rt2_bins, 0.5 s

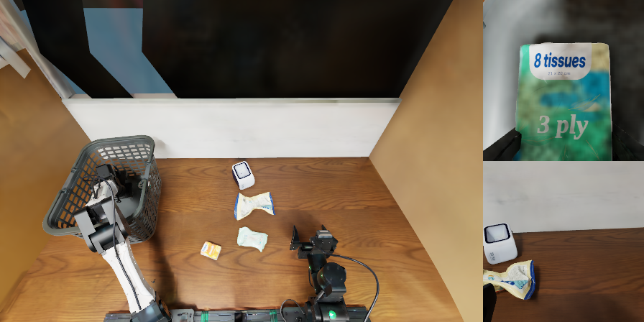R 243 -251 193, 100 -1 -6, -1 -100 -1, 98. L 494 552 47, 42 24 -88, 26 -96 -14, 48. Camera -40 -1 871, 67 -2 -74, -2 -100 1

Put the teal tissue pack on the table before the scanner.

0 128 128 128 128 128 128 0 117 107 179 127 127 126 144
